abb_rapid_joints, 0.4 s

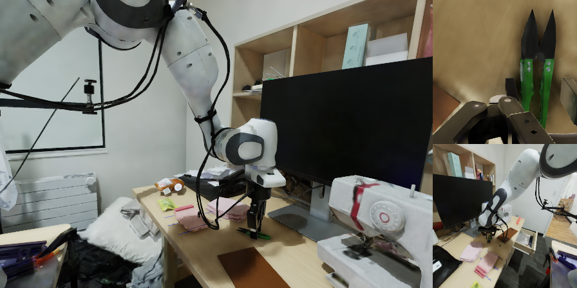R joints 1 42 -4 -105 5 148 53, 636 -31 13, 0 0 -100, 84 54 0, 41. Camera 206 -477 374, 52 84 -15, 85 -52 3
MoveAbsJ [1.3,42.4,-4.1,-104.9,4.6,147.7,52.9], vmax, fine, tool0;
g_MoveTo 40.9;

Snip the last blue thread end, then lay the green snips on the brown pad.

MoveAbsJ [1.3,42.0,-3.9,-105.4,4.5,147.8,52.5], vmax, fine, tool0;
g_MoveTo 21.5;
